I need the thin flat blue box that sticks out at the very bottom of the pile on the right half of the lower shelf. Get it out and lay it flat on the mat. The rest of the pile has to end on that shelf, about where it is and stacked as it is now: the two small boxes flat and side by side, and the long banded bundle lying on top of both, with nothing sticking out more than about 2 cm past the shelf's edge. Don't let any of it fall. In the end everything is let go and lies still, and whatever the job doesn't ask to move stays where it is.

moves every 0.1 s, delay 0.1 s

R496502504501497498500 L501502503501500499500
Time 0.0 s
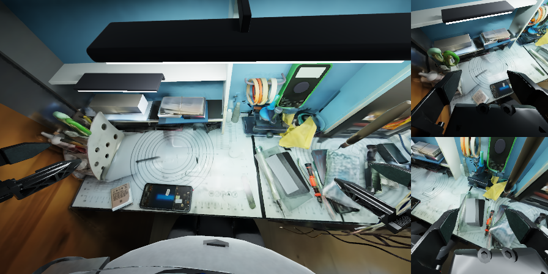C560 R572569267472561574594503533082e566567207 L432554277536559572591497458082e422550213

R493504508502495495500 L503504506
R484510517505489489493 L507509513503500498500
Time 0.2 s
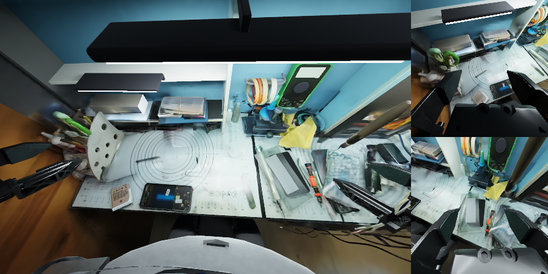C560 R572569267471561574594503534082e566568208 L432554278536558573591496458082e422551213

R477513524508484484493 L511514518504500497500e501512504
R469517529511480480489e490508498 L516519523505499496500e503515503
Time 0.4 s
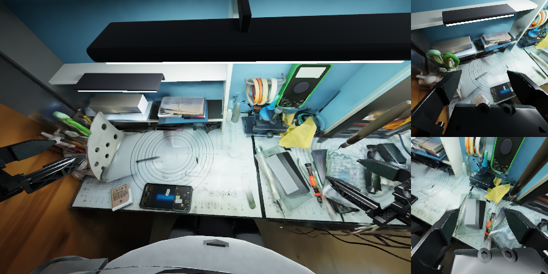C560 R569571270470561574592496540078e565569208 L432556281536556575591496459082e422553214

R464518530513478478492e491506496 L519521527506499495500
R458518529516478478489 L523521530508498495500
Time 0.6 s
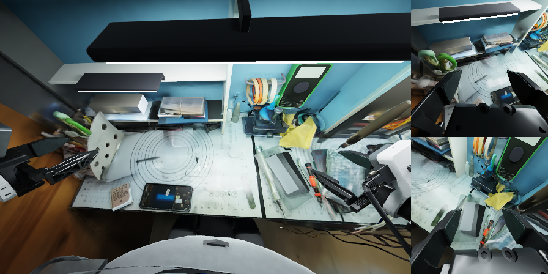C560 R565574275469560574585483549071e563571208 L434559284536553577592495461082e423556215

R455516528518479479493 L524523530507497496500
R453515526520481478489 L527524529506495497500
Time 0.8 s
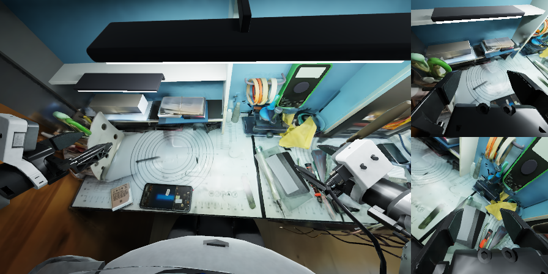C560 R558578280468557575576469556064e561572207 L437563290536547581593494463082e424560217

R451515524520481479492 L528525528505494498500
R448515523522482479489 L531524526504493498500
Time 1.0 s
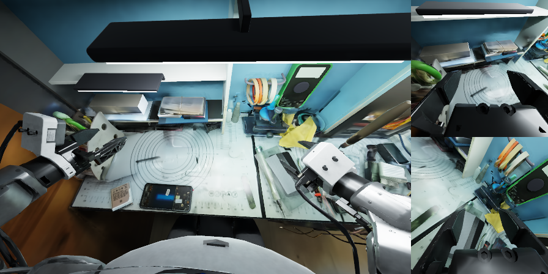C560 R551581285468554578565453560058e559574207 L441567295533543584594493466082e426565220

R445514522524482480492 L531524525503492499500
R442511520526483481488 L531522523502490500500
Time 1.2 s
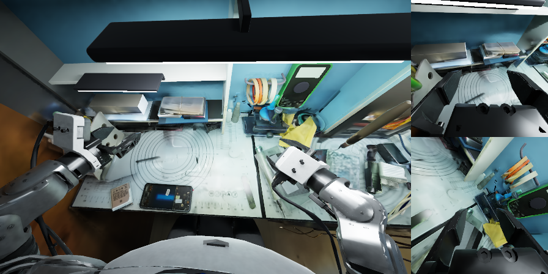C560 R543584289467548581553438558051e558575208 L446571300530541586595491471082e428570223

R440510519527483482492 L532521521501490501500e514519525
R436509519528483482489 L536521516499490503500e518519528
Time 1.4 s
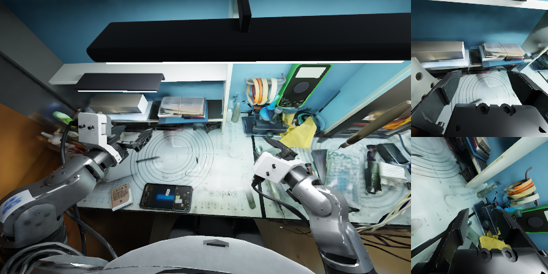C560 R532586294464537585537422550042e555578211 L452576305523540589597491479082e431575229

R434508519529484483492 L537519514498489503500
R433507518530484484489 L541517511497490504500
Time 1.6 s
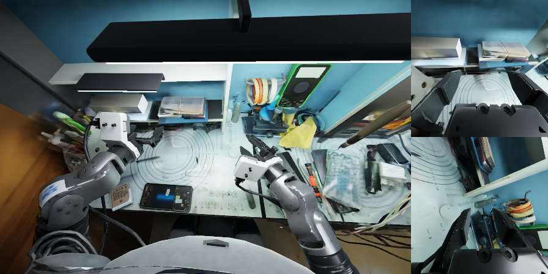C560 R524588297461529587527413541037e553580214 L456579307517541589598492485082e434578233

R434506517529484484492 L540516509495490505500
R443505514525486486492 L538516505494493506500
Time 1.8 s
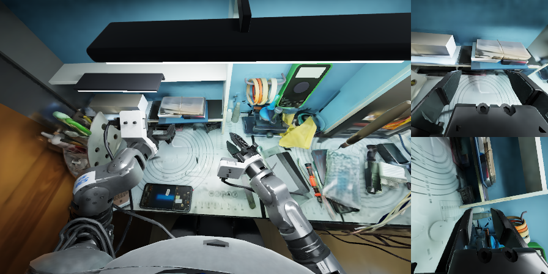C560 R511589302455515588512403523028e550583222 L464582310509544589600492494082e442583240

R453504511520488489495 L534513503494496507500
R467502507514491493500 L526507501496498506500
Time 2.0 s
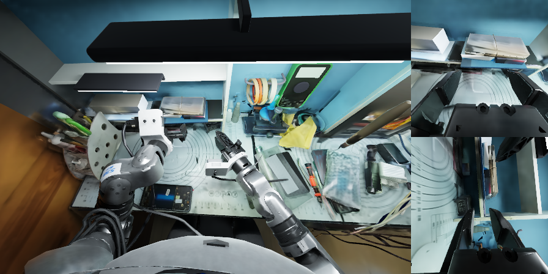C560 R505590304451510587505401514025e548584226 L469585310505547588600494498082e447584244

R476498504510493496500 L521502501497500505500
R485496501506496499500 L512498500499501503500
